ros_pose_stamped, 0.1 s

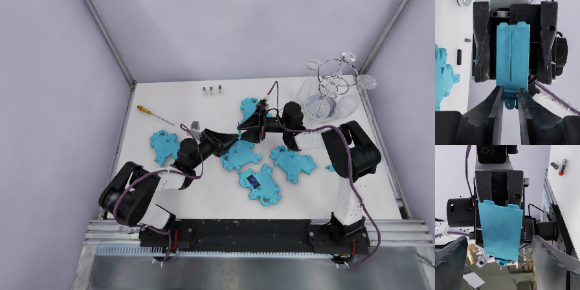R 326 32 178, 6 100 -3, -7 -2 -100, 58. L 302 58 177, 72 -69 -8, 10 -1 99, 14. Camera -152 50 934, 48 8 -87, 4 -100 -6
right_pose: {position: {x: 0.3263, y: 0.0320, z: 0.1780}, orientation: {x: -0.715, y: 0.046, z: 0.002, w: 0.698}}
right_gripper: {position: 0.0575}
left_pose: {position: {x: 0.3023, y: 0.0575, z: 0.1771}, orientation: {x: 0.666, y: 0.311, z: 0.249, w: 0.631}}
left_gripper: {position: 0.0136}

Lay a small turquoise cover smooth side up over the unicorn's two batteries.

right_pose: {position: {x: 0.3263, y: 0.0320, z: 0.1780}, orientation: {x: -0.714, y: 0.046, z: 0.003, w: 0.698}}
right_gripper: {position: 0.0542}
left_pose: {position: {x: 0.3023, y: 0.0575, z: 0.1771}, orientation: {x: 0.666, y: 0.310, z: 0.249, w: 0.631}}
left_gripper: {position: 0.0000}
